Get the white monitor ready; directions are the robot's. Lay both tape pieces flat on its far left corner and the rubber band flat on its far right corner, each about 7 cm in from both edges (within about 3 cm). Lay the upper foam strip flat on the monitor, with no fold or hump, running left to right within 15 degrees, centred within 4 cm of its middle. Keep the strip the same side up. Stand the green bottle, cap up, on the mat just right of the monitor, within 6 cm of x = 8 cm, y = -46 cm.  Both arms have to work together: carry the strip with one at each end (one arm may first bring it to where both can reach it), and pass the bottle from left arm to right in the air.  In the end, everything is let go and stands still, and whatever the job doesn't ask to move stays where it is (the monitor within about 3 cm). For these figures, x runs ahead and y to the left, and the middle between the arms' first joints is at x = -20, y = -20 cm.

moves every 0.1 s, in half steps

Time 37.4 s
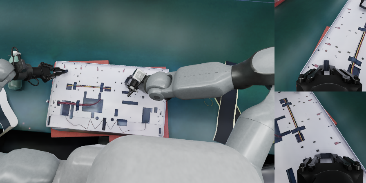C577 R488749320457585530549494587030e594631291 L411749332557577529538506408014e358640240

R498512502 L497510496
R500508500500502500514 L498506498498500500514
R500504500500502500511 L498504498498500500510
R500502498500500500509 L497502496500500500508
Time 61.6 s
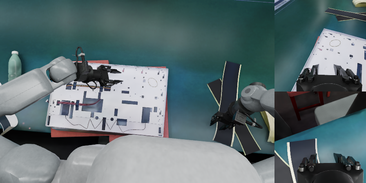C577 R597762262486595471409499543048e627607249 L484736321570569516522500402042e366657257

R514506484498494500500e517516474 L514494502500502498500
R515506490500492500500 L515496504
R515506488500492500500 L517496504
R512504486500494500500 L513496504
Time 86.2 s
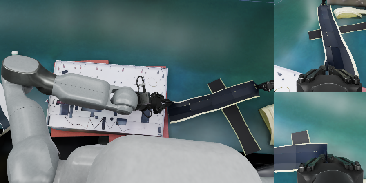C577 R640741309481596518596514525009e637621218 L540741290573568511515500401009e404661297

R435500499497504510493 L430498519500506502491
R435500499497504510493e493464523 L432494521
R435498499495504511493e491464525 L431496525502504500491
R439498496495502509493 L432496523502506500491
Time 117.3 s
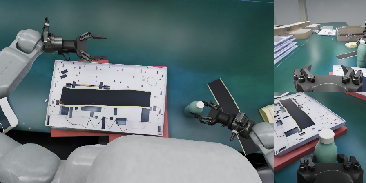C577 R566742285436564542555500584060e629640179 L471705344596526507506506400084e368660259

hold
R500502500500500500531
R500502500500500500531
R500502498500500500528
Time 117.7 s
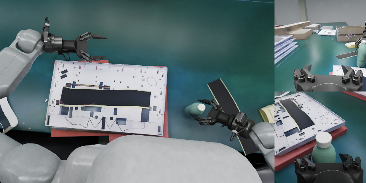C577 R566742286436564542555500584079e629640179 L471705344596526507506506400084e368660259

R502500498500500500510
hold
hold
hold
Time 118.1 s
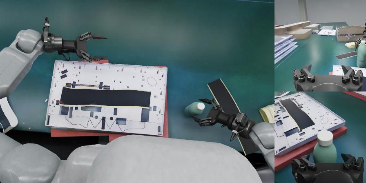C577 R566742285436564542555500583089e629640178 L471705344596526507506506400084e368660259

hold
R520476487
R539452475
R562428465
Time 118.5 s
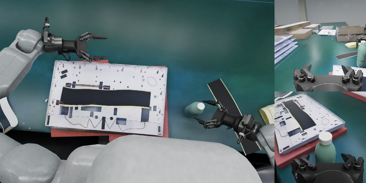C577 R571736281435564541554501584089e625640171 L471705344596526507506506400084e368660259

R571414458
R575414460
R570420462
R544454480
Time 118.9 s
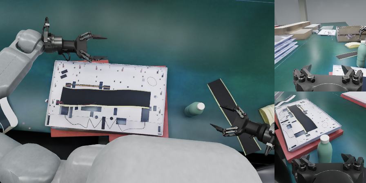C577 R583720274436564541554500584089e617637159 L471705344596526507506506400084e368660259

R520486495
R502498500
hold
hold
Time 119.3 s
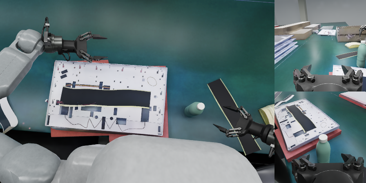C577 R585719273436565542555500584089e615637157 L471705344596526507506506400084e368660259

hold
hold
hold
hold
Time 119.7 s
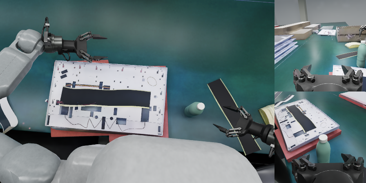C577 R585719273436564542555500584089e615637157 L471705344596526507506506400084e368660259

hold
hold
hold
hold
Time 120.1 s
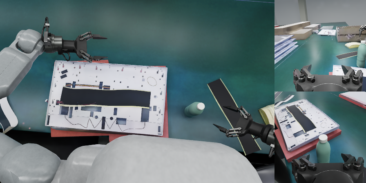C577 R585719273436564542555500584089e615637157 L471705344596526507506506400084e368660259

done
